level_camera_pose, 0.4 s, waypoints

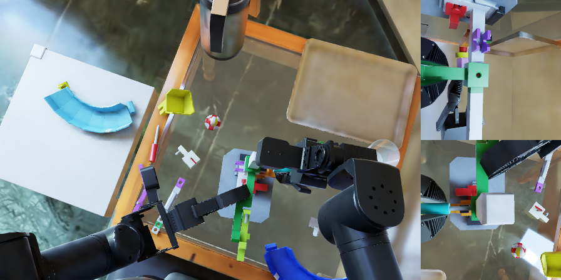R 152 954 121, -28 96 5, 15 -1 99, 15. L 68 961 73, 93 3 38, 3 -100 0, 18. Camera 1086, 0 98 19, 100 0 0
R538739280472596505515499599015 L517740268593503538503400500018

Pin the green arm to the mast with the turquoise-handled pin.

R536738281472596505514499599000 L517740268593503537503400500000
